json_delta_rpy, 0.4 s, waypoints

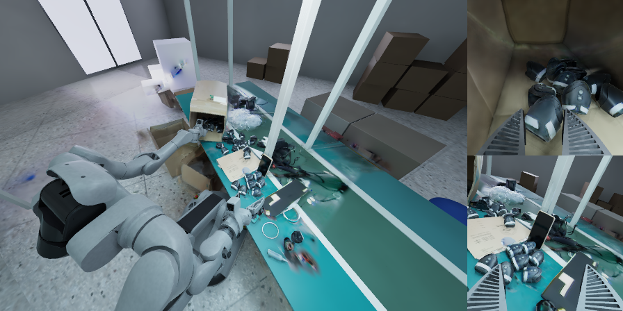R 356 -255 186, 92 1 -40, 14 -94 31, 119. L 789 392 68, 75 43 -50, 41 -90 -15, 59. Camera -2 -358 871, 59 33 -73, 50 -87 1

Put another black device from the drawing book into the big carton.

{"left": {"position": {"x": 15.0, "y": 10.0, "z": 4.2}, "rotation": {"roll": 0.1, "pitch": -0.4, "yaw": 0.1}, "grip": 0.46}}
